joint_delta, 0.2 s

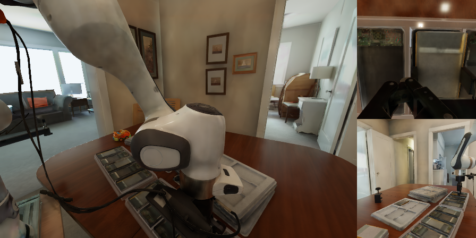R joints -35 20 -5 -135 6 153 -49, 387 -316 37, -1 4 -100, -9 100 4, 61. Camera 181 -494 438, 64 72 -29, 74 -67 -2

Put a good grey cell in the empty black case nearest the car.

R494503501502505504490483
